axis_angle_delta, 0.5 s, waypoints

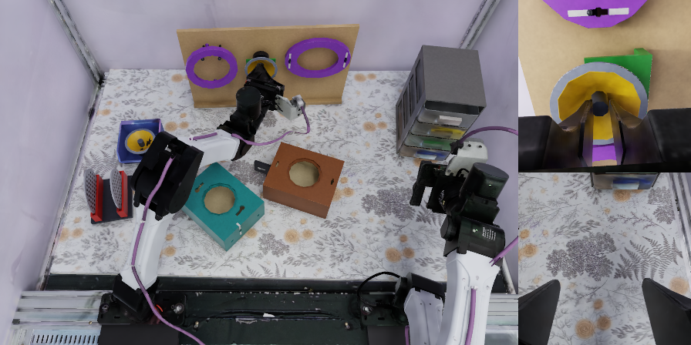R 228 -360 202, 82 -11 -56, -14 -99 -1, 79. L 580 25 205, 93 -37 -3, -2 1 -100, 16. Camera -173 12 972, 50 2 -87, 1 -100 -2

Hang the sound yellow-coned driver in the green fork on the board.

right position: 2.7 4.1 -0.5; rotation: -0.17 0.17 0.97 12.6; gripper: 5.6
left position: -0.1 0.1 -0.1; rotation: -0.49 -0.82 0.29 0.5; gripper: 2.9
